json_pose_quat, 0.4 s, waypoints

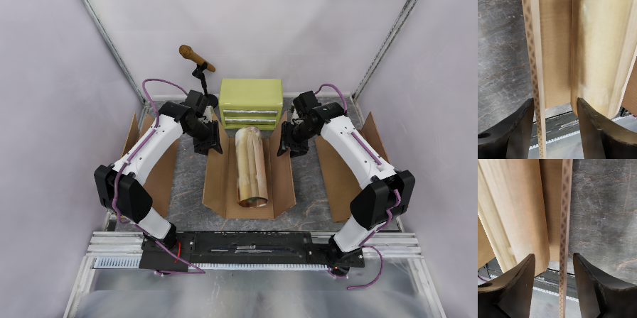R 314 -109 181, 21 33 -92, 4 -94 -33, 41. L 305 149 184, 25 -29 -92, 7 -95 32, 43. Camera -98 6 853, 49 7 -87, 8 -100 -3
{"right": {"position": [0.314, -0.109, 0.181], "rotation": [0.169, -0.980, -0.001, -0.106], "gripper": 0.041}, "left": {"position": [0.305, 0.149, 0.184], "rotation": [0.157, 0.979, 0.052, 0.120], "gripper": 0.043}}

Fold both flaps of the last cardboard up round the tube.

{"right": {"position": [0.310, -0.045, 0.197], "rotation": [0.243, -0.957, 0.014, -0.156], "gripper": 0.031}, "left": {"position": [0.308, 0.083, 0.196], "rotation": [0.232, 0.956, 0.069, 0.166], "gripper": 0.031}}
